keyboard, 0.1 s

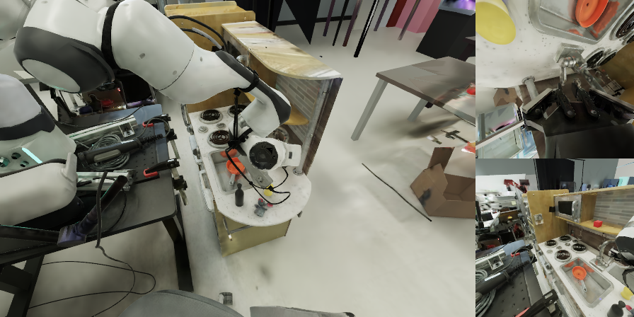R 153 564 601, 28 63 72, -62 -45 64, 31. Camera 662, 0 71 70, 100 0 0

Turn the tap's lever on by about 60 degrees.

> d1 f3 w3
